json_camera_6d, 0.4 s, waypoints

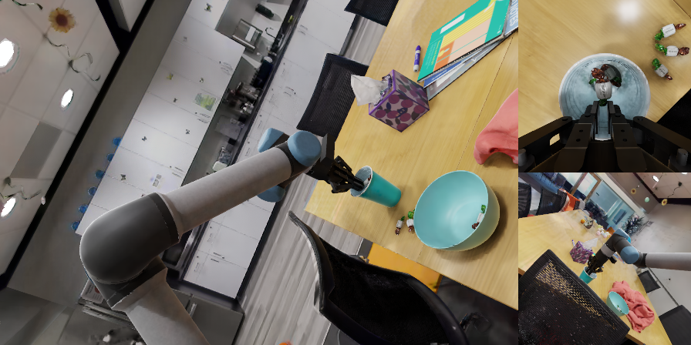R 280 33 920, 89 41 21, -19 73 -65, 9. Camera 568, -89 -41 -21
{"arm": {"position": [0.280, 0.033, 0.920], "rotation": [0.421, -0.543, -0.727, -0.186, 0.733, -0.655], "gripper": 0.009}}

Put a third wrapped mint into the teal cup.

{"arm": {"position": [0.283, 0.035, 0.919], "rotation": [0.421, -0.542, -0.727, -0.187, 0.732, -0.655], "gripper": 0.024}}
